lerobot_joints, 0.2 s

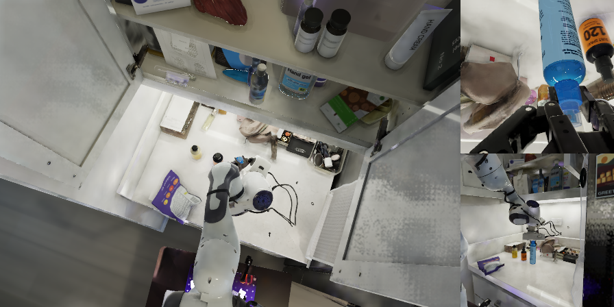R joints -48 -4 50 -138 69 161 -84, 591 21 173, 57 29 -77, -42 91 4, 27. Camera 224 -11 1433, 29 6 -95, 19 -98 0
{"j1.pos": -47.6, "j2.pos": -4.0, "j3.pos": 49.5, "j4.pos": -138.3, "j5.pos": 68.8, "j6.pos": 160.5, "j7.pos": -84.4, "grip.pos": 31}

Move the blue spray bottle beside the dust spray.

{"j1.pos": -47.3, "j2.pos": -3.5, "j3.pos": 50.0, "j4.pos": -138.3, "j5.pos": 69.0, "j6.pos": 162.8, "j7.pos": -85.6, "grip.pos": 0}
